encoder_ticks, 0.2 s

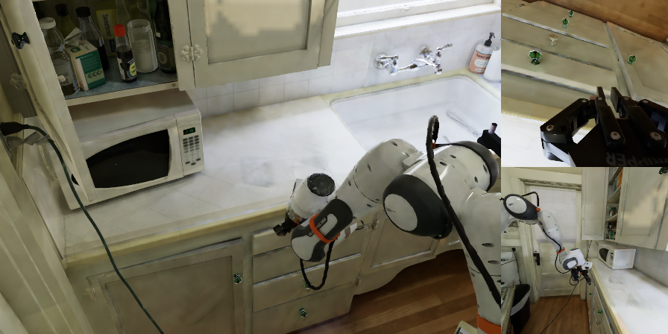R joints -13 35 -5 -122 -5 180 5, 628 -194 -10, 35 -16 -92, 29 95 -5, 18. Camera 158 572 1075, 46 -58 -68, -78 -62 0
1901,2444,1997,660,1986,4097,2109,18

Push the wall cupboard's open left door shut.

2002,2330,1951,581,1916,4052,2079,32
